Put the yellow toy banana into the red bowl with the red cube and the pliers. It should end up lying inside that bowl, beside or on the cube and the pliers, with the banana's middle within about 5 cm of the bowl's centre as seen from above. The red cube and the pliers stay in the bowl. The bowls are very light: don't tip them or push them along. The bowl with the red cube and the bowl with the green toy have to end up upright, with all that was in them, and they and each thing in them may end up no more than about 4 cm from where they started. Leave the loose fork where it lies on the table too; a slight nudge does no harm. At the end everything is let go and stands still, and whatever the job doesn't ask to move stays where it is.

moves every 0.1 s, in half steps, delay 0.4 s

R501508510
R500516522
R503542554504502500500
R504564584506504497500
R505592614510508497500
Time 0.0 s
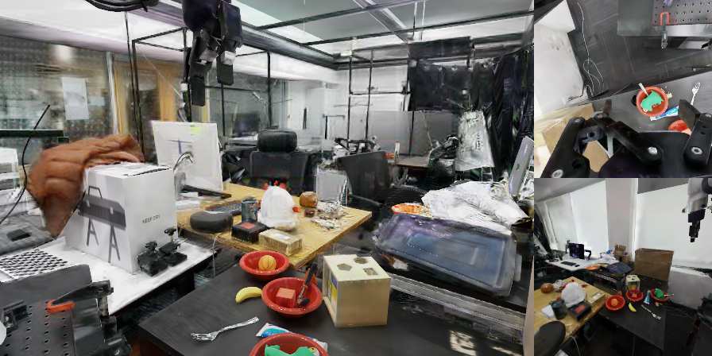C512 R481497364504594467441529575087e371420330

R505610632512510497500
R503620640514512497500
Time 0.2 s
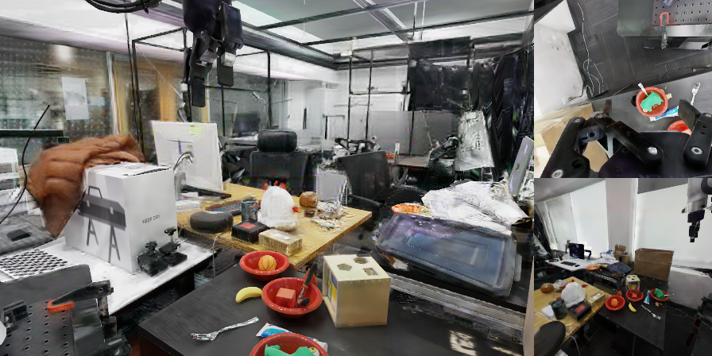C512 R481497365504594467440529575087e372420330

R506622642514514497500
R505624640516514496500
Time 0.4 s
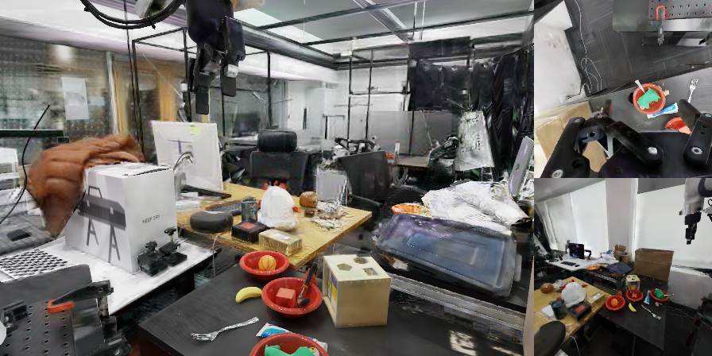C512 R481502371505595469441528576087e375419332

R505624640518516496500
R505626638520516496500
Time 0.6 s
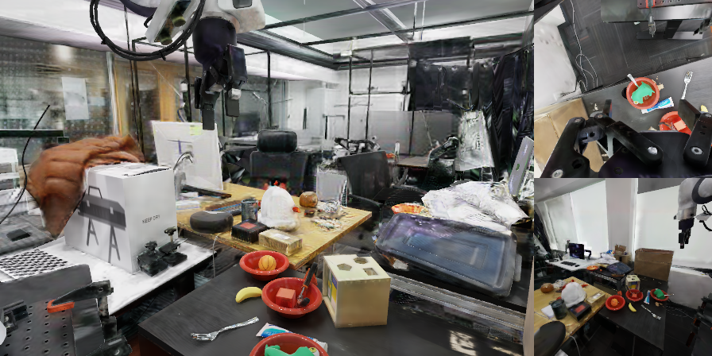C512 R482510381505596471443527578087e379418335

R505626636520516496500
R507626636520518496491
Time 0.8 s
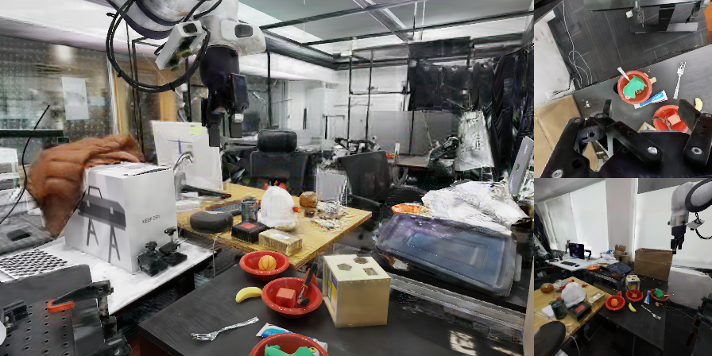C512 R482519391506596474445525580087e385418339

R507628636520518496491
R511630636520518496489
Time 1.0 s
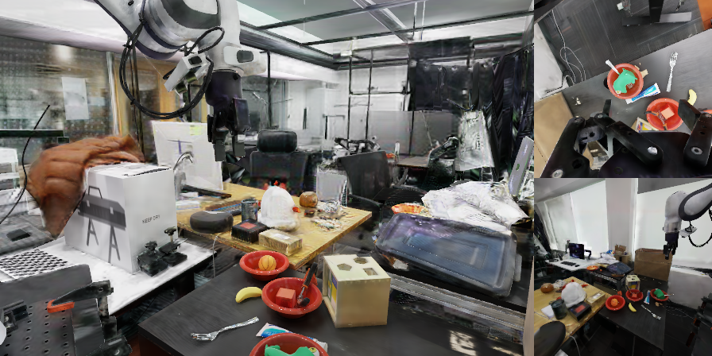C512 R482528401507597478448522583087e392418344

R515632635518516494500
R519638631516514494492
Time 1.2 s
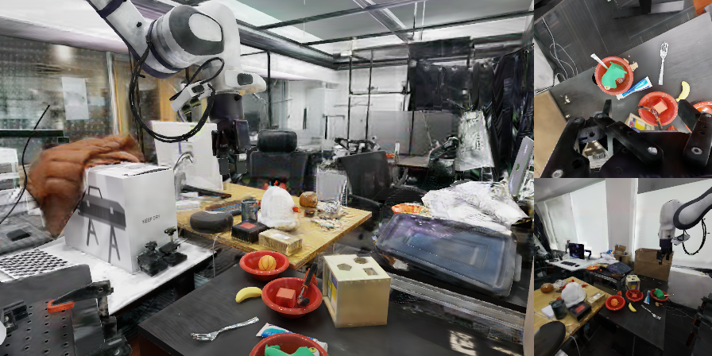C512 R482538411508598483451519585086e398419349

R518642629516514494500
R518648625514514495493
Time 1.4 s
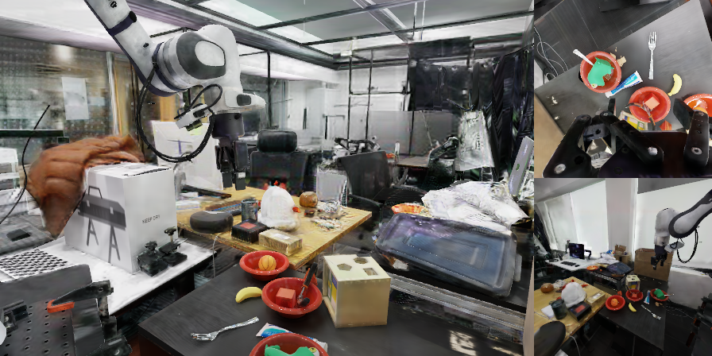C512 R482547420508599488455514588077e405421354

R522652620514514495500
R523658612512512495493
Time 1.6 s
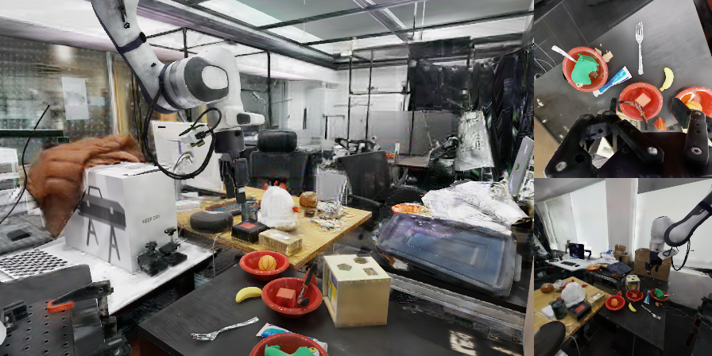C512 R482557429509599493459510590073e412424360

R524664606512510495500
R525662590508508495495
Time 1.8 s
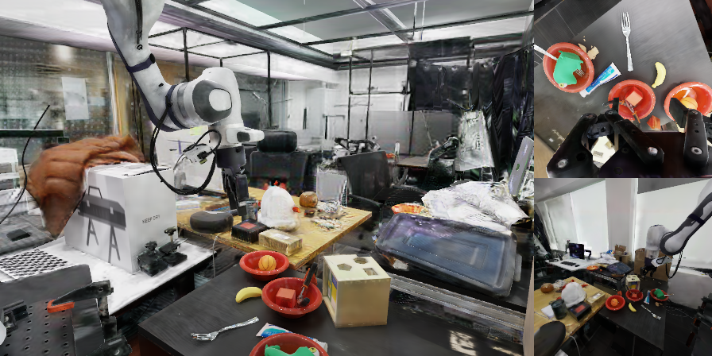C512 R482567438510599497461507592069e419429367

R523660576506506495500
R523640556503504494500
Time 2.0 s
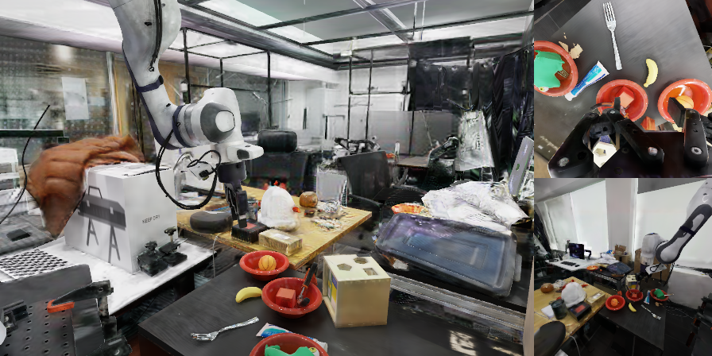C512 R482575444511599499464505593065e424433372

R524620542501502494500
R523586530
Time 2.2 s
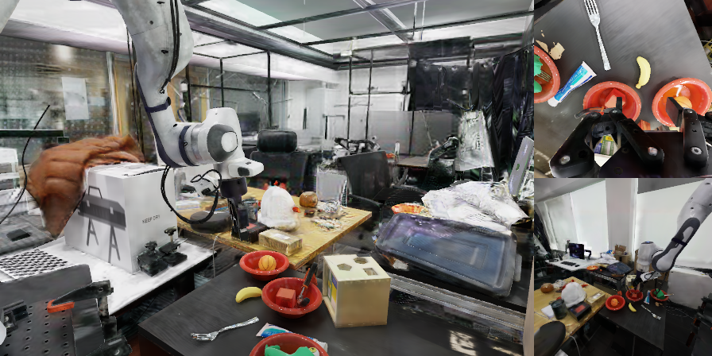C512 R482589453511599503467501594061e431443381

R520558522
R520530516
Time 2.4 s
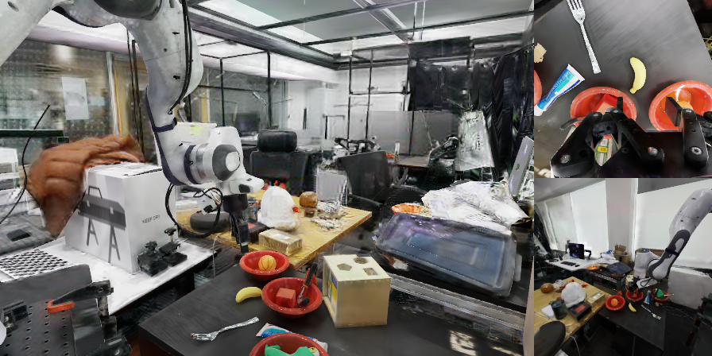C512 R482600458511599504468500595059e434452388

R517512512
R515504509
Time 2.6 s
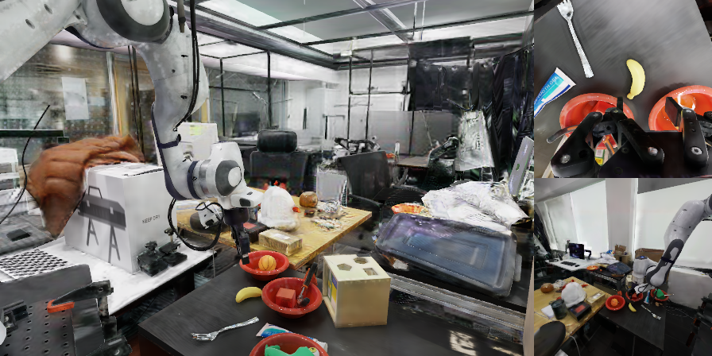C512 R482609460511599504469500595059e436459392

R511500505
R508500503
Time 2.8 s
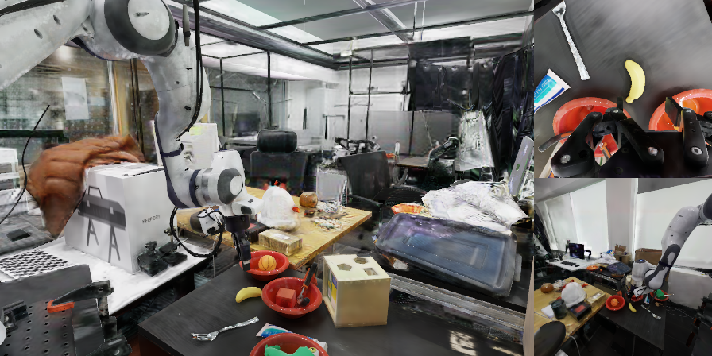C512 R483614461511599504469500595059e437463395

R508502503
R506502503
